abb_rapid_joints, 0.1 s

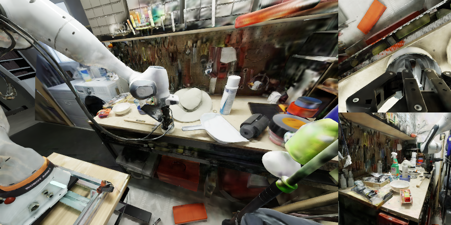R joints -23 21 -25 -118 12 139 -26, 395 -440 30, -2 -2 -100, 51 86 -3, 13. Camera -24 -616 449, 78 27 -57, 28 -96 -8
MoveAbsJ [-23.3,21.3,-25.0,-118.1,11.8,138.9,-25.6], vmax, fine, tool0;
g_MoveTo 13.4;

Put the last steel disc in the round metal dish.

MoveAbsJ [-25.3,23.4,-23.2,-116.3,14.9,138.8,-29.0], vmax, fine, tool0;
g_MoveTo 0.4;
